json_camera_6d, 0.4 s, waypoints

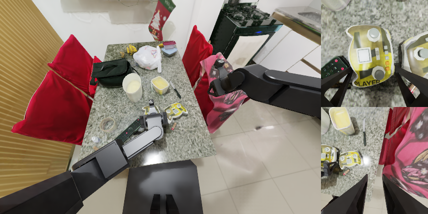R 249 -76 486, -13 13 98, 95 -28 16, 34. L -40 76 608, -8 10 99, 99 -14 9, 98. Base. Camera 594, 0 -52 -86
{"right": {"position": [0.249, -0.076, 0.486], "rotation": [-0.295, -0.951, 0.089, 0.947, -0.279, 0.161], "gripper": 0.034}, "left": {"position": [-0.040, 0.076, 0.608], "rotation": [-0.150, -0.984, 0.092, 0.986, -0.142, 0.091], "gripper": 0.098}, "base": [0.000, 0.000, 0.000]}

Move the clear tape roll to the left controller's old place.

{"right": {"position": [0.249, -0.076, 0.486], "rotation": [-0.301, -0.949, 0.096, 0.945, -0.284, 0.163], "gripper": 0.036}, "left": {"position": [-0.038, 0.077, 0.607], "rotation": [-0.149, -0.984, 0.095, 0.986, -0.140, 0.093], "gripper": 0.100}, "base": [0.000, 0.000, -0.001]}
